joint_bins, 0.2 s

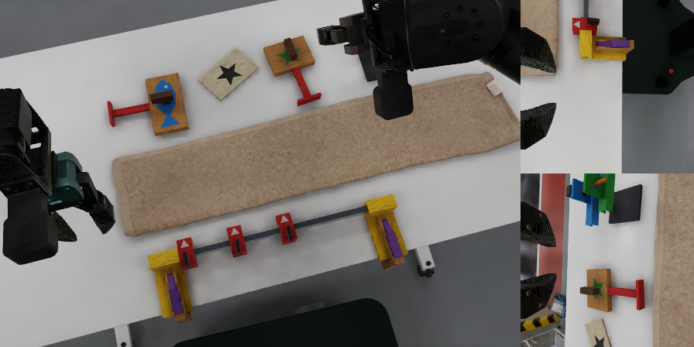R joints -70 -41 71 -79 76 -41 43, 651 -205 154, 61 4 -79, -7 100 0, 35. L joints -84 51 -96 -78 -5 -62 -82, 388 271 142, -24 0 -97, -3 100 0, 41. Camera 170 50 856, 33 -8 -94, -23 -97 0

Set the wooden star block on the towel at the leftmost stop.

138 137 127 130 147 141 122 91 128 128 128 128 128 128 128 113
